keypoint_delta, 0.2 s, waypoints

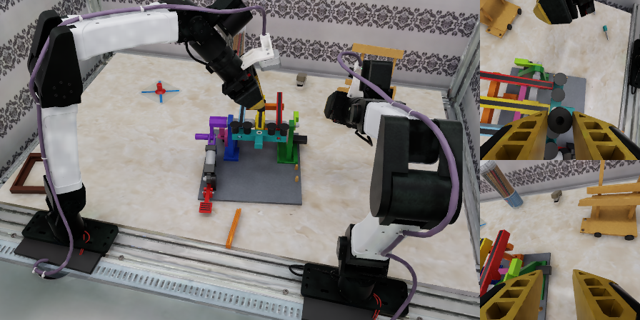R 230 587 765, -11 56 82, 96 27 -5, 29. L 38 533 724, 62 78 -7, 4 -12 -99, 23. Camera 755, 0 70 71, 100 1 0

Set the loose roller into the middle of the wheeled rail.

R520508494520523491517524476 L510513499478518528482510483
